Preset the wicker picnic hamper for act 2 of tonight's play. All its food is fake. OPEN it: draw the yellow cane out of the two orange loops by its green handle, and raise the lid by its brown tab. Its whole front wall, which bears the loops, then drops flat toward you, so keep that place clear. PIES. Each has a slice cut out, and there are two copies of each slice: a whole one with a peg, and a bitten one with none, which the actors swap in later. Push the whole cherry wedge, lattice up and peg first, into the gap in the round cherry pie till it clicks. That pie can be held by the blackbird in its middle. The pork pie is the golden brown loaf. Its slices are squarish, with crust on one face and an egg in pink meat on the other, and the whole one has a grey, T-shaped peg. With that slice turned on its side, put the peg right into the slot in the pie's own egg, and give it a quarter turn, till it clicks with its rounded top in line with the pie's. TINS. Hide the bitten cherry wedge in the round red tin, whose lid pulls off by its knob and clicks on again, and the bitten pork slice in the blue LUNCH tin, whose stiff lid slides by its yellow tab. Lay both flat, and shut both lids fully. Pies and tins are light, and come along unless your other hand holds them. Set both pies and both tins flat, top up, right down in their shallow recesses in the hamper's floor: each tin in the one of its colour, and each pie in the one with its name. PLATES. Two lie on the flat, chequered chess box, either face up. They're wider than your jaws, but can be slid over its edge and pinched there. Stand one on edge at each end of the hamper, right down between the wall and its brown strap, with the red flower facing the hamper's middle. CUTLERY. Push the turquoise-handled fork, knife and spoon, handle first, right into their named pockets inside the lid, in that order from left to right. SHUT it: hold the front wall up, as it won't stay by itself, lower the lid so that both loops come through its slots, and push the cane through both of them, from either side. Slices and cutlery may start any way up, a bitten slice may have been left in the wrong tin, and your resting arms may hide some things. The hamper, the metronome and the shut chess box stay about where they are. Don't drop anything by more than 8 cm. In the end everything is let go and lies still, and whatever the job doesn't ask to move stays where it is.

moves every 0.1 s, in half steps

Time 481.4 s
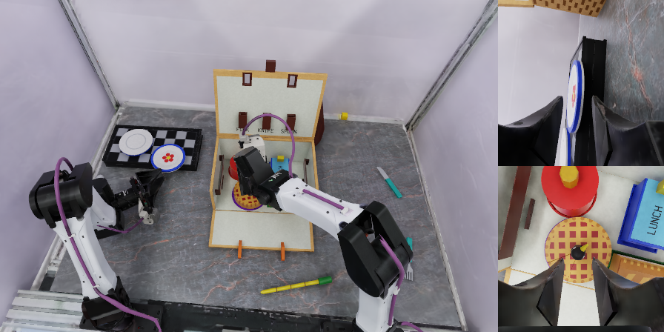C557 R507700373484571569597501522035 L436709384585508552504597478033

L503508493
L503508493
L502506494
hold
hold
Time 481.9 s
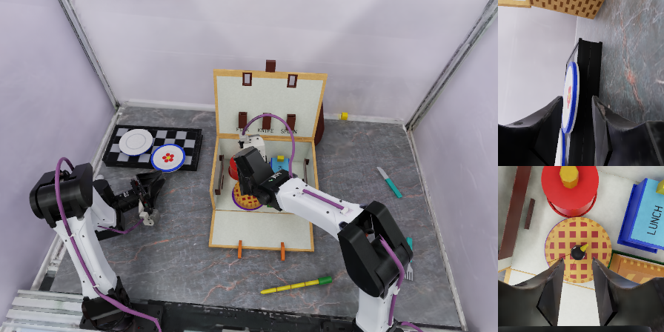C557 R507700373484571569597501522035 L437711383585509551505597476033

hold
hold
L502498505
L504498510
L512500518
L513500525503500499500
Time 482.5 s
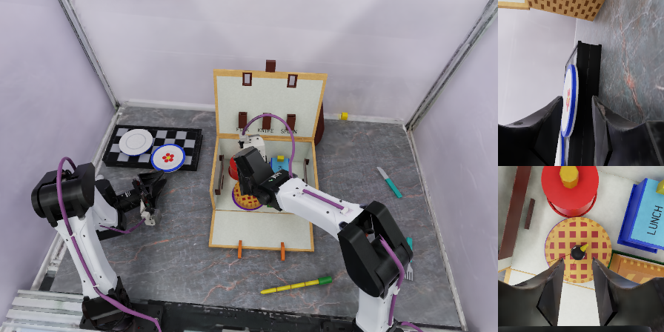C557 R507700373484571569597501522035 L438711383586509551505597475033

L509498525
L505492530
L503488529506498500500
L505486530506498500500
L506490528
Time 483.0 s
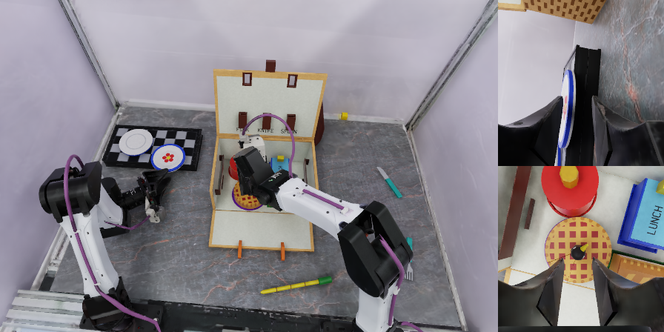C557 R507700373484571569597501522035 L441712385586508551505597475033

L504490528
L503490529
L501490529
L499490523
L497492518
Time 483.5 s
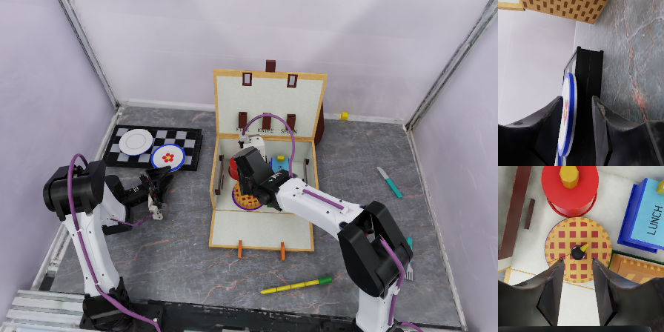C557 R507700373484571569597501522035 L442712388586508551506597475033

L496490516
L496490516
L496490514
L497492512
L497496507
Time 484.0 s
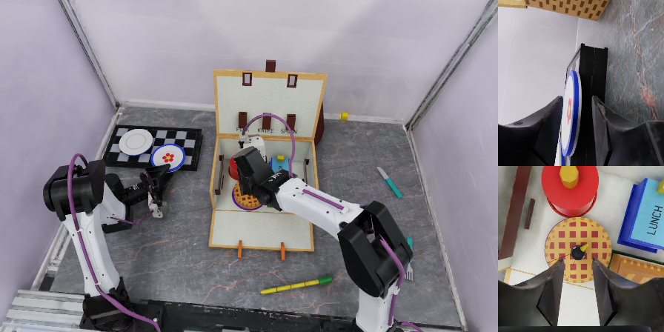C557 R507700373484571569597501522035 L442711390585508551505597476033

L498498504
hold
hold
hold
L500500500500500500468
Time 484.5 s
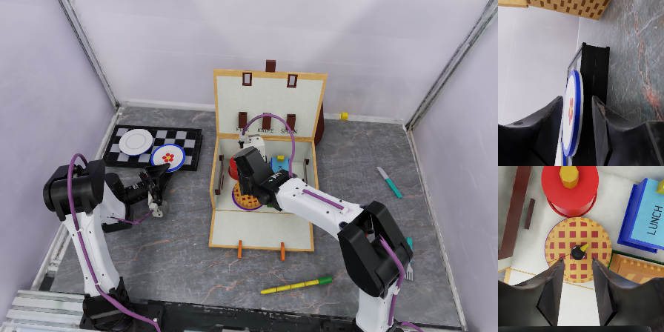C557 R507700373484571569597501522035 L442711390585508552505597477033

L500500500500500500468
L500500500500500500479
L501504498498500499491
L501504498498500499491
L501504498498500499491
